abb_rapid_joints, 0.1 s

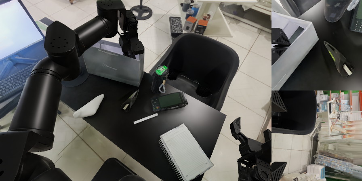R joints 2 -8 -4 -120 -7 37 8, 591 -245 140, 96 13 -26, 14 -99 0, 108. L joints -94 42 -99 -39 4 -37 -85, 550 390 139, -1 0 -100, -82 58 1, 9. Camera 129 50 763, 42 29 -86, 58 -82 0
T_ROB_R: MoveAbsJ [2.1,-7.9,-3.8,-120.0,-7.3,37.0,7.9], vmax, fine, tool0;
T_ROB_R: g_MoveTo 107.8;
T_ROB_L: MoveAbsJ [-94.0,42.1,-99.4,-38.8,3.5,-37.1,-85.0], vmax, fine, tool0;
T_ROB_L: g_MoveTo 8.6;

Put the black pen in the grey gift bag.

T_ROB_L: MoveAbsJ [-92.5,40.7,-99.5,-35.4,3.7,-39.0,-84.3], vmax, fine, tool0;
T_ROB_L: g_MoveTo 26.7;
